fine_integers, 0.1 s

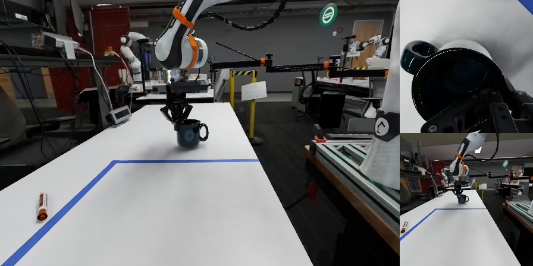R 548 -343 90, 1 1 -100, 75 66 2, 13. Camera 368 443 311, 11 -95 -29, -99 -11 -4
54774,-34343,9002,12892,28542,231,1270

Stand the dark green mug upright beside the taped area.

54960,-35812,7371,12950,28585,42,0
